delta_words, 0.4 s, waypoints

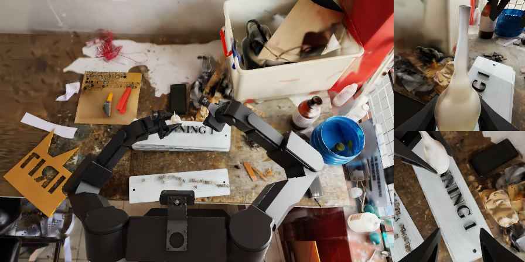R 56 1000 443, -48 85 23, 48 3 88, 44. L -70 1065 466, 88 28 40, 41 0 -91, 43. Camera 1234, 1 93 37, 100 -1 0

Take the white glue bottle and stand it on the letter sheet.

R right 116 down 69 near 83 tipnear 11 cw 18 tipright 15 open 1 L left 154 down 4 away 20 ccw 14 close 43
